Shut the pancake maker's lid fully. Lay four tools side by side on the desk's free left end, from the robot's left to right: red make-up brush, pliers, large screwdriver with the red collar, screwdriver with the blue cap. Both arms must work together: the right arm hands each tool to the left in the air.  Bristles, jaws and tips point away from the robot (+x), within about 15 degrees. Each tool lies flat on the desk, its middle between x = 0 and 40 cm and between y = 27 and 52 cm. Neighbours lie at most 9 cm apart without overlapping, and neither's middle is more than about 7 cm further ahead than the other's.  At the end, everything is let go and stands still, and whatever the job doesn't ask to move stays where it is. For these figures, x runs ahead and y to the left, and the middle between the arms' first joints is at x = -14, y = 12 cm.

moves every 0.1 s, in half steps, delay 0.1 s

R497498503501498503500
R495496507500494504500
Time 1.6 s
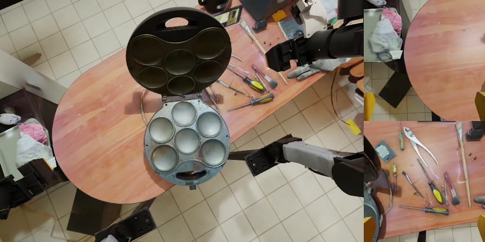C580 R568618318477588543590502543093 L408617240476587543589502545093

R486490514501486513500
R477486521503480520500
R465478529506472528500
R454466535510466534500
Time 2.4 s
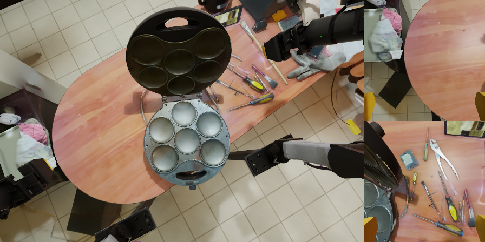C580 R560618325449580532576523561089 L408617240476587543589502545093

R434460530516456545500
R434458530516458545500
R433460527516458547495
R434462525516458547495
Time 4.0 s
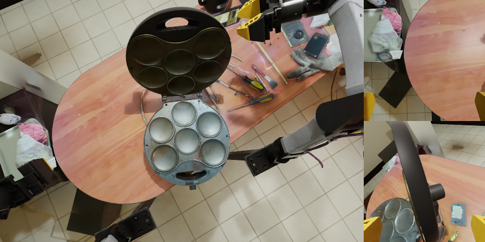C580 R536615336407537499516542589080 L408617240476587543589502545093

R475478499504484521500
R479478498504488517500
R484478496503490514500
R490478494501492513500
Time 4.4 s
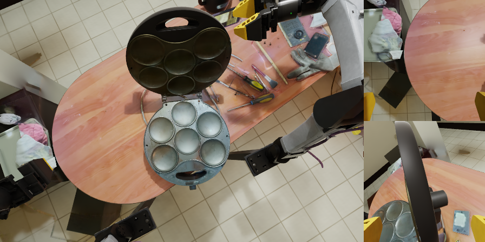C580 R534615336406534496511541590080 L408617240476587543589502545093

R491480494500494511500
R491482494498494510500
R491482494498494510500
R491486494497496507500
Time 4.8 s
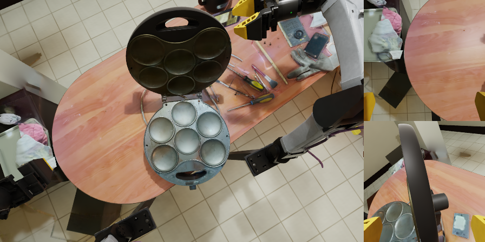C580 R534613337405532495509539592080 L408617240476587543589502545093

R494492493496498505500
R498496495
R500498496
hold
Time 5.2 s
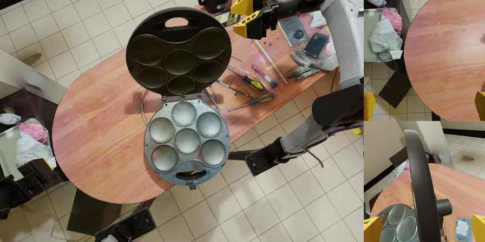C580 R533612336405529494506540592080 L408617240476587543589502545093

hold
hold
R496500500
R488500502
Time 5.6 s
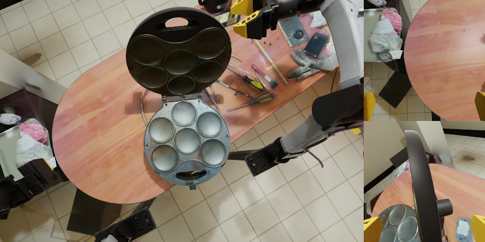C580 R533612336405529494507541591080 L408617240476587543589502545093

R471498503500502500500
R455496506500504500500
R435496506504506500493
R424484506509508499493
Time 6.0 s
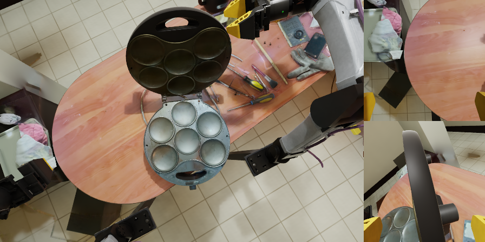C580 R526615335405528490505548587077 L408617240476587543589502545093

R423474504518510499490
R428468503522510500493
R448468496526510500491
R465466490530510501494
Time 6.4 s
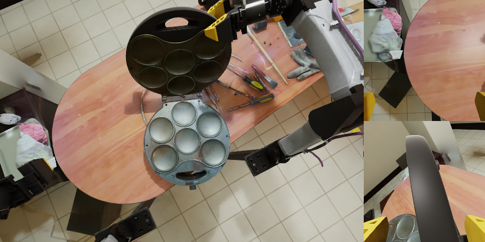C580 R512613332405529488503547588065 L408617240476587543589502545093

R487462478536508501494
R497454458540504503500
R503446434543498504500
R504440415547492506500
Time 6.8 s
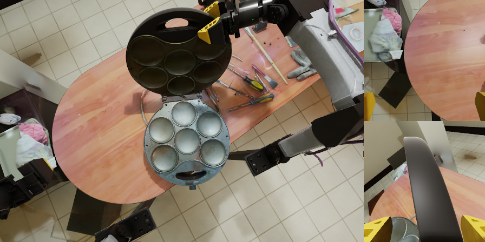C580 R512613329406533496509536593061 L408617240476587543589502545093

R506436399551488507500
R506438395555486507500
R505444390559484509500
R505450390562484507500
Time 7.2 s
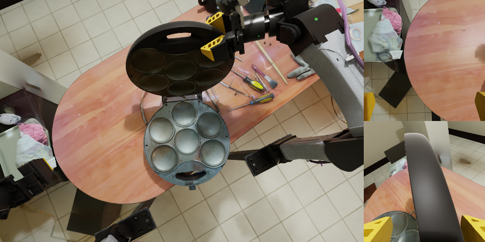C580 R513609314406535497503518598060 L408617240476587543589502545093

R504458413553488508500
R506466421553490506500
R506476425556492505500
R507484434552496504500
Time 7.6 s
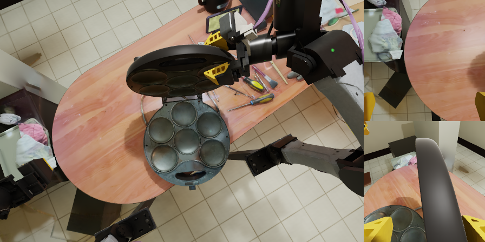C580 R514607301406535496497502600060 L408617240476587543589502545093

R507488429554496504500
R508492432556496505500
R508496443552498504500
R505500444554500504500
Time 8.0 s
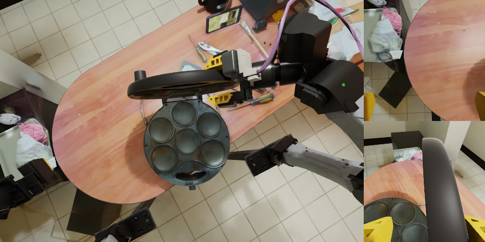C580 R515608286407537495489484598060 L408617240476587543589502545093

R504508448557502503500
R504512458552506504500
R504514463554508504500
R503518471556512505500
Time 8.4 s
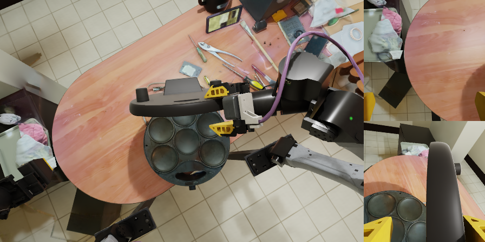C580 R516614270409540495479464591060 L408617240476587543589502545093

R502514484553514508500
R501514487555516509500
R498516488558518512500
R496506505554522515500
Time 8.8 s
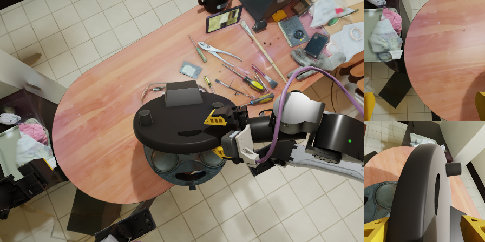C580 R517621259411544494470451582060 L408617240476587543589502545093

R497508507553524519500
R494502510556526522500
R493498519552526525500
R491502518552526525500
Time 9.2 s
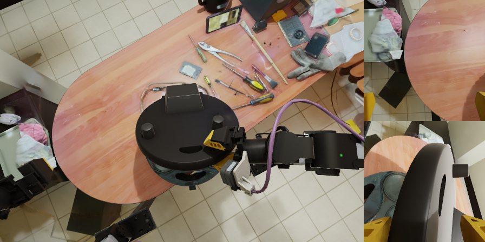C580 R518633248413548497462436566060 L408617240476587543589502545093

R489500517553526530500
R488492523549528533500
R488500525550530531500
R488496525549530535500
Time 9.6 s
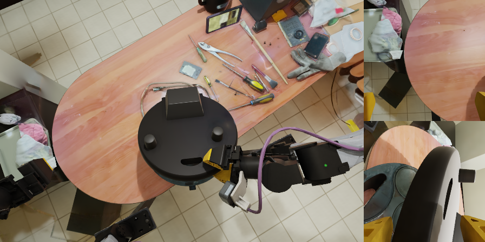C580 R519642241413549500458425551060 L408617240476587543589502545093

R486488529544530535500
R486496529543530532500
R485500526543528532500
R484488530536528534500
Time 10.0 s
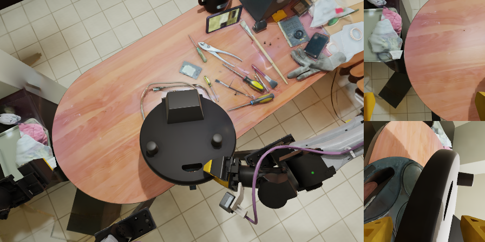C580 R520653236411545507458414530060 L408617240476587543589502545093

R483492532534528533500
R483490532535530536500
R482490534535530538500
R482488534533530537500
